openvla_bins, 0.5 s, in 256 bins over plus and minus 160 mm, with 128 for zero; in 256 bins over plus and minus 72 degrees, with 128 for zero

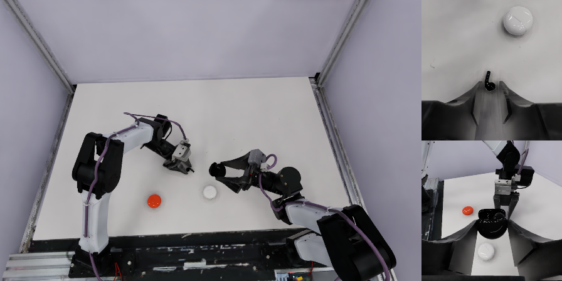R 36 94 793, -95 -31 5, 29 -83 48, 49. L -88 105 976, 78 56 29, -40 80 -45, 28. Camera 918, 0 -50 -86

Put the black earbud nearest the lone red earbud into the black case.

128 128 128 128 128 128 22 128 128 128 128 128 128 85
